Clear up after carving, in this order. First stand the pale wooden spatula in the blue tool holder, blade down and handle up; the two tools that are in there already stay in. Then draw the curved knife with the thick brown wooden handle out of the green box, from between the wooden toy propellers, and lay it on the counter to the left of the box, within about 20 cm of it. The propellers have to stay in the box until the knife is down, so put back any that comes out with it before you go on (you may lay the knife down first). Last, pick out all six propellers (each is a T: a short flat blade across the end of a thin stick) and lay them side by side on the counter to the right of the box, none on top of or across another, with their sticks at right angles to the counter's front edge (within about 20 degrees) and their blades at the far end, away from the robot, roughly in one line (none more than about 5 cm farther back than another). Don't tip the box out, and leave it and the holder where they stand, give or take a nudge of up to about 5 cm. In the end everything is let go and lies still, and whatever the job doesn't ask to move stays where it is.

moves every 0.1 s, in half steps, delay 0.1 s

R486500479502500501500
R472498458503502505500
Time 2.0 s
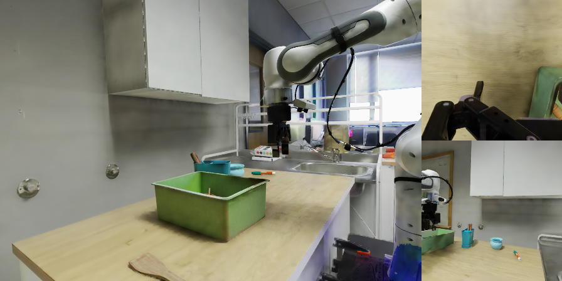C503 R558529449502600497444499417088e654443383

R455498433506502509492
R445496417507504511492
R443496412509504512494
R459496432507506513500
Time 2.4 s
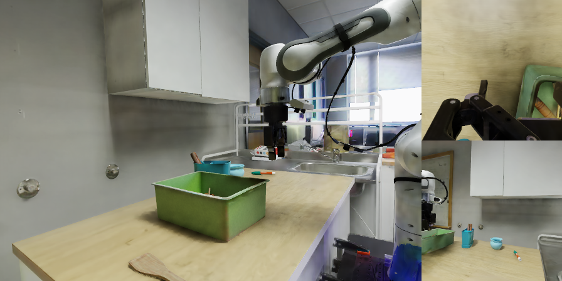C503 R552529441500600499444500417080e654443382

R462496434507506513495
R461494430507506513495
R452494422508506514495
R459494432506506513500
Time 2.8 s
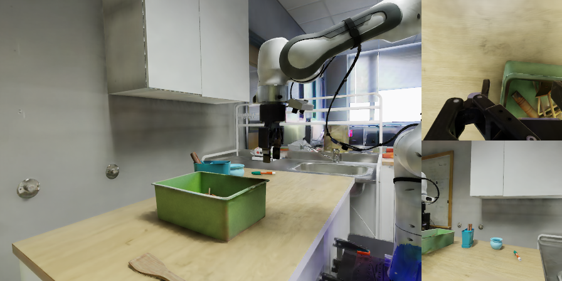C503 R545529431496600503444501417075e656444380

R459496430506506513495
R458496428506506513495
R452496422507506513500
R462496434505506511500
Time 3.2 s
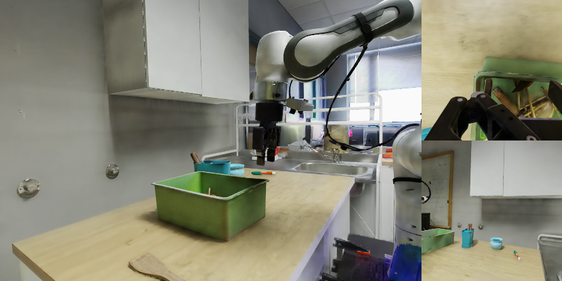C503 R538529421492599507443501418070e657445379

R459496432505506511494
R454494429506506513494
R446494421506506513500
R453494432505504511500
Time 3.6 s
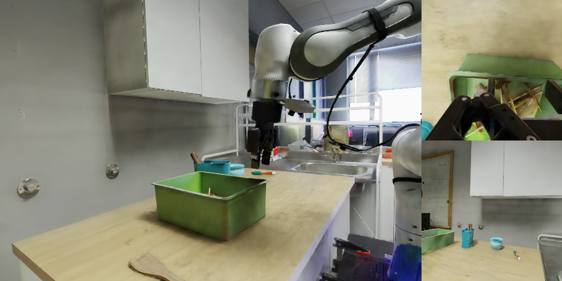C503 R533529411487599511442501419064e657445378

R450494428505504509495
R443492426503504510495
R437492417503506512500
R444492430503504510500
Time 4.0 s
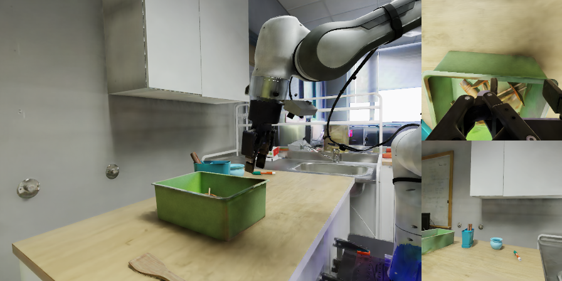C503 R527529401483597515441502419058e656445377

R444496428502504508494
R442498429503504510494
R436500422505506509500
R444500438505506509500
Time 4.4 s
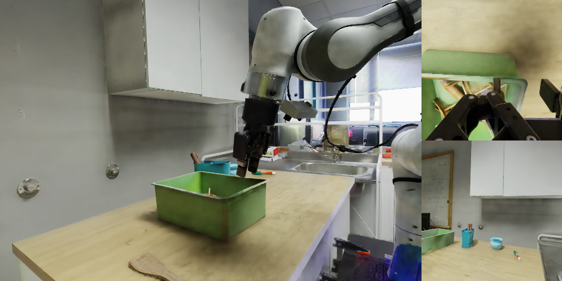C503 R520529389478596517440501420052e652444376

R443506441506506509495
R438510440506504509495
R433516433509504510500
R441512443506504509500
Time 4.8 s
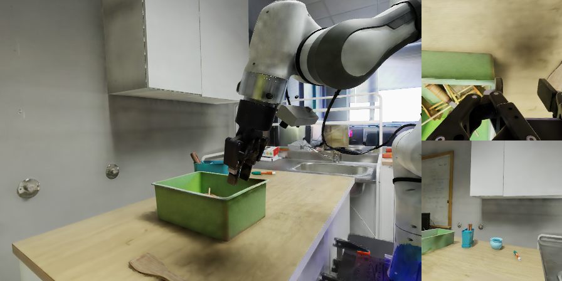C503 R514531379474595520439501420047e647443375

R441520443506504509500
R441524441505506509500
R437532434507506511500
R446526444505504509500
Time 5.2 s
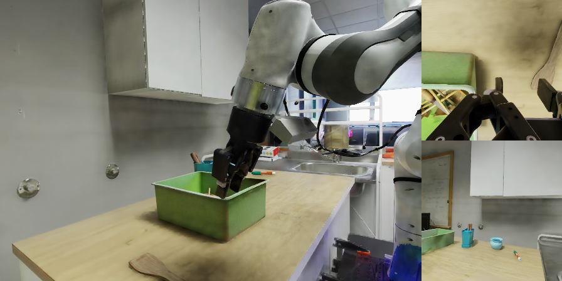C503 R507535370471592525438502421047e640442375

R445532442503504510500
R443536443503504510500
R443542441503504510500
R448536445500504508500
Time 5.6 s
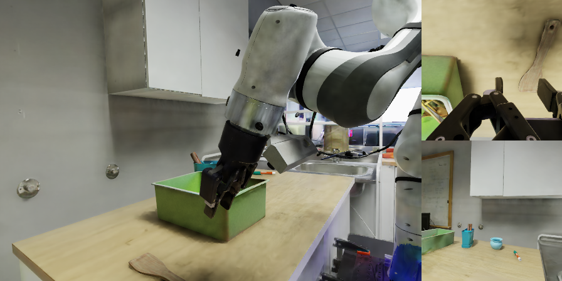C503 R502541362467590530437503422047e630442376

R452530453498502507500
R456522460496502507500
R462516467496502507500
R468510471496504507500
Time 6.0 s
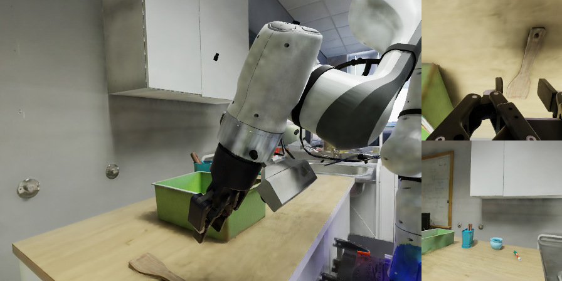C503 R497548356465588532437503422047e619441379

R472506479500504506500
R476506481503504505500
R477506485506504507500
R476506488506502507500
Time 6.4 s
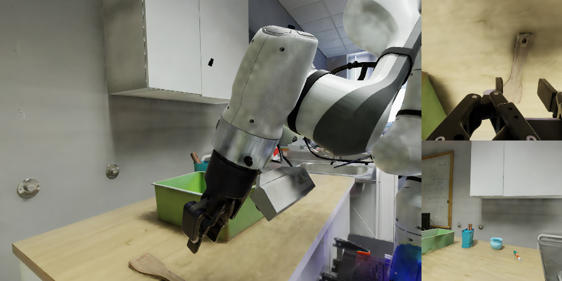C503 R495551352464589530436500423047e616442378

R475508490506502507500
R475506492506502507500
R476502496506500507500
R477498498505500505500
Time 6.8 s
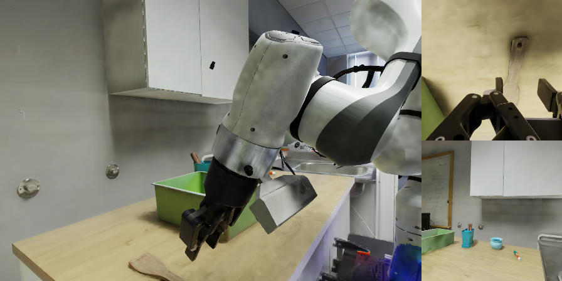C503 R494552351463588531436500423047e617444373

R479494499
R481494499
R481492499
R483494498
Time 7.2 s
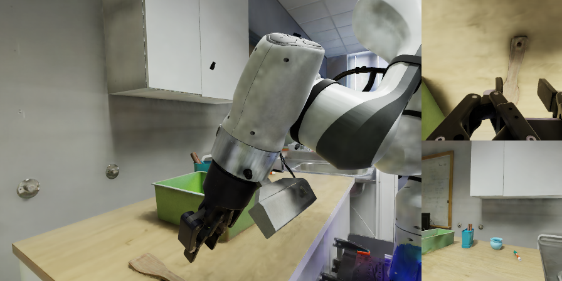C503 R494553351463587532435500424047e617444371

R485494498
R489496499
R494498500
hold
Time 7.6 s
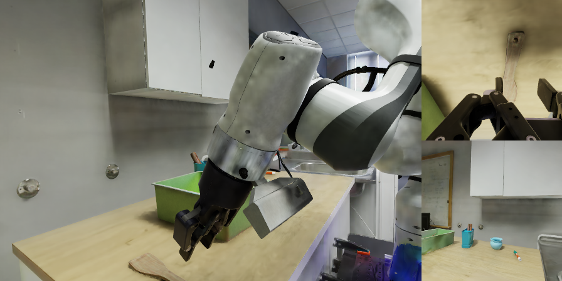C503 R492552350462587533436500424047e617445369

hold
hold
hold
hold
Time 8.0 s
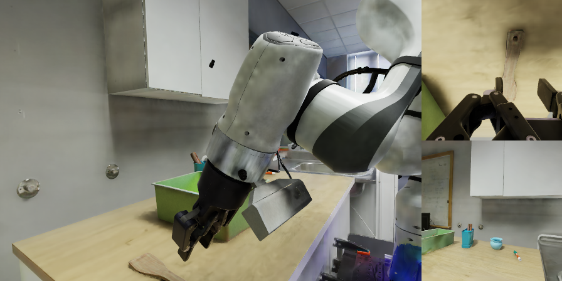C503 R492552350462586533436501423047e617446368

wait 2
R499518502
R493534506
R490556509500502500500
R489568513
R490570515
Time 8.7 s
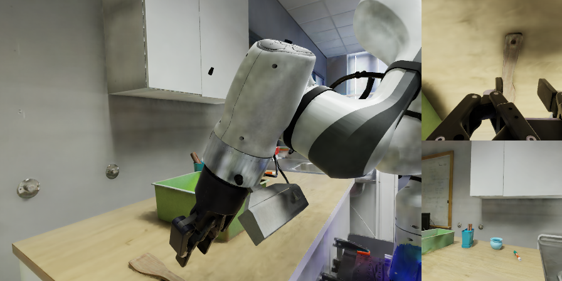C503 R490556350462587531436499424047e615447366

R491562513
R494552510
R498542507
R499534504
